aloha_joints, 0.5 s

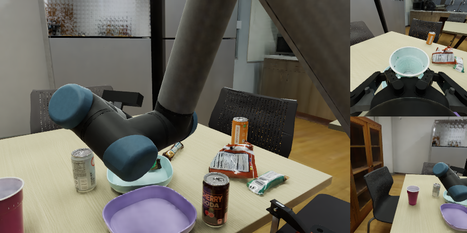R joints -169 -52 120 -182 -145 61, 560 35 132, 38 -76 -53, -89 -45 1, 77. Camera 17 401 389, 72 -63 -28, -66 -75 0
[-2.958, -0.901, 2.096, -3.185, -2.523, 1.065, 0.91]

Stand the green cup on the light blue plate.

[-2.940, -0.876, 2.094, -3.256, -2.507, 1.013, 0.91]
